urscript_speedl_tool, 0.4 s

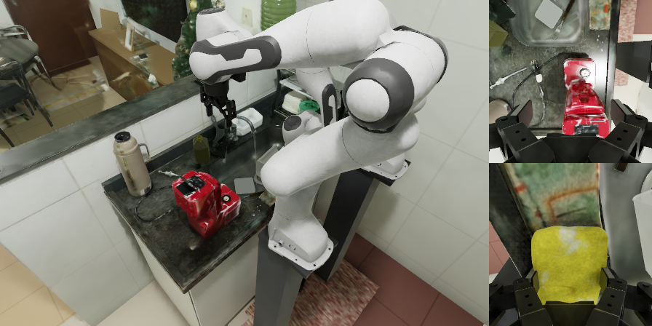R 256 975 933, 23 96 13, -49 0 87, 61. L -84 567 779, -1 100 -1, 69 0 -72, 85. Camera 1007, 0 70 71, 100 0 0

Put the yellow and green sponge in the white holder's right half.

speedl(in_tool([-0.019, 0.030, -0.093, -0.01, 0.00, 0.01]), a=5) # right
rq_move(192) # right
speedl(in_tool([0.000, 0.000, 0.000, 0.00, 0.00, 0.00]), a=5) # left
rq_move(0) # left
